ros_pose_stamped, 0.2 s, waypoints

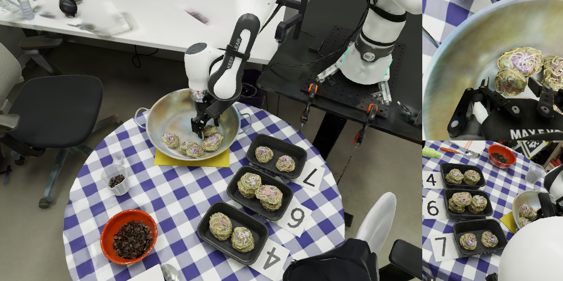R 393 -413 26, 10 18 -98, 97 -23 6, 83. Camera 1042 -60 958, -53 -28 -80, -47 88 0
pose: {position: {x: 0.3926, y: -0.4133, z: 0.0265}, orientation: {x: -0.778, y: -0.620, z: -0.097, w: 0.040}}
gripper: {position: 0.0831}

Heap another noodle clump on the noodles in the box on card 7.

pose: {position: {x: 0.3923, y: -0.4155, z: 0.0259}, orientation: {x: -0.777, y: -0.620, z: -0.100, w: 0.040}}
gripper: {position: 0.0300}
